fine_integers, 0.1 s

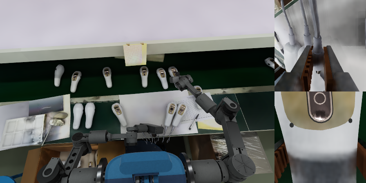R 674 -319 32, 52 4 -85, 6 -100 -1, 51. L 277 -141 38, 15 -67 -73, 38 72 -59, 9. Camera 22 14 1124, 46 -1 -89, -6 -100 -2
67420,-31942,3167,-29984,-889,-8514,5149,27660,-14129,3766,4469,26518,-9928,912

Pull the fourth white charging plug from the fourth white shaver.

67418,-31940,2972,-30011,-926,-8578,1096,27675,-14115,3470,4468,26505,-10016,0
